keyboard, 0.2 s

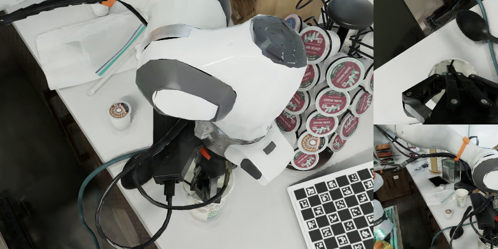R 15 630 305, -22 98 0, -3 0 100, 2. Camera 719, 0 83 56, 100 1 0

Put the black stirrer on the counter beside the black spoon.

> a2 r24 x2
